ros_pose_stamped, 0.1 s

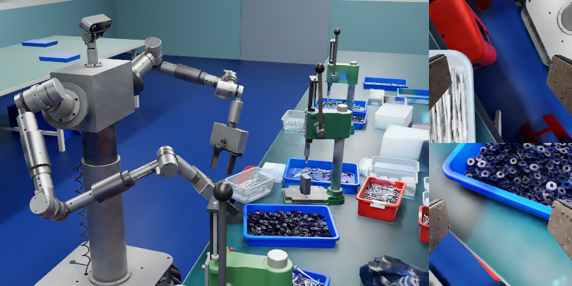R 655 -241 94, 53 46 -71, 65 -76 -1, 78. L 535 34 102, -14 -27 -95, -89 46 0, 78. Base. Camera 1115 -1678 863, -32 89 -34, 94 34 0
right_pose: {position: {x: 0.6548, y: -0.2415, z: 0.0936}, orientation: {x: -0.868, y: -0.318, z: -0.356, w: 0.135}}
right_gripper: {position: 0.0780}
left_pose: {position: {x: 0.5345, y: 0.0338, z: 0.1021}, orientation: {x: 0.511, y: -0.845, z: 0.081, w: 0.134}}
left_gripper: {position: 0.0779}
base: {forward: 0.0000, left: 0.0000, turn_left: 0.000}

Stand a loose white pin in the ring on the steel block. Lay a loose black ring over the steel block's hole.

right_pose: {position: {x: 0.6548, y: -0.2415, z: 0.0936}, orientation: {x: -0.869, y: -0.317, z: -0.356, w: 0.135}}
left_pose: {position: {x: 0.5344, y: 0.0337, z: 0.1019}, orientation: {x: 0.511, y: -0.845, z: 0.081, w: 0.135}}
base: {forward: 0.0096, left: 0.0014, turn_left: 0.002}
